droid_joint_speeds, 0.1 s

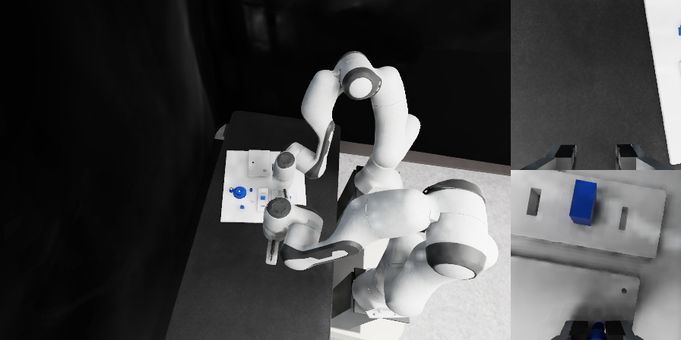R joints -28 32 37 -143 -59 159 88, 406 -106 27, 0 0 -100, 33 -94 0, 12. L joints -6 -10 -4 -154 -2 143 36, 401 177 200, 0 0 -100, 0 -100 0, 27. Camera 400 562 1298, 10 -52 -85, -98 -18 0

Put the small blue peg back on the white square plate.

[-0.16, -0.15, 0.20, -0.08, 0.22, -0.05, -0.18, 1.00, 0.00, 0.00, 0.00, 0.00, 0.00, 0.00, 0.00, 0.66]
